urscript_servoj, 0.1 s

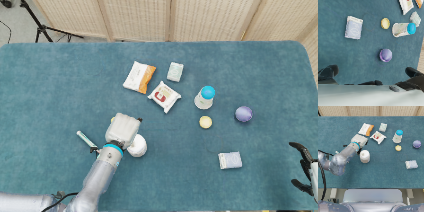R joints 2 -66 2 -89 -93 93 1, 310 -382 215, 46 40 -79, 79 23 57, 102, tips -19 75 129, -32 165 125, -32 79 85, -47 75 75, -63 69 70. L joints -53 -97 -32 -109 12 71 90, 407 77 109, 0 0 -100, 87 -50 0, 84, tips 5 79 129, 21 150 138, 27 74 102, 42 71 88, 56 65 74. Camera 219 -23 846, 37 1 -93, 1 -100 0
servoj([0.0338, -1.1601, 0.0293, -1.5566, -1.6230, 1.6304, 0.0197]) # right
rq_move(0) # right
set_thumb([-0.019, 0.075, 0.129]) # right
set_index([-0.032, 0.165, 0.125]) # right
set_middle([-0.032, 0.079, 0.085]) # right
set_ring([-0.047, 0.075, 0.075]) # right
set_little([-0.063, 0.069, 0.070]) # right
servoj([-0.9261, -1.6850, -0.5534, -1.8958, 0.2045, 1.2475, 1.5680]) # left
rq_move(49) # left
set_thumb([0.005, 0.079, 0.129]) # left
set_index([0.021, 0.150, 0.138]) # left
set_middle([0.027, 0.074, 0.102]) # left
set_ring([0.042, 0.071, 0.088]) # left
set_little([0.056, 0.065, 0.074]) # left

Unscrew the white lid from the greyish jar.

servoj([-0.9367, -1.7128, -0.5519, -1.9039, 0.2080, 1.2929, 1.5710]) # left
rq_move(34) # left
set_thumb([0.005, 0.079, 0.128]) # left
